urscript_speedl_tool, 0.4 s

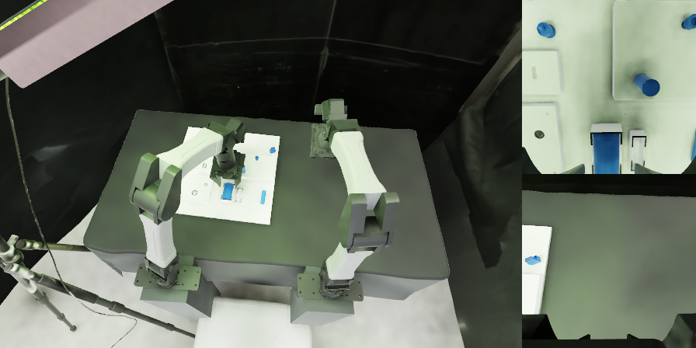R 204 780 538, 2 87 50, 100 1 -6, 40. L -108 868 478, 3 99 10, 99 -1 -13, 53. Camera 932, 1 86 52, 100 -1 0

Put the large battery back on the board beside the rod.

speedl(in_tool([0.000, 0.000, 0.000, 0.00, 0.00, 0.00]), a=5) # right
rq_move(119) # right
speedl(in_tool([-0.001, -0.001, 0.028, -0.01, -0.02, 0.00]), a=5) # left
rq_move(71) # left
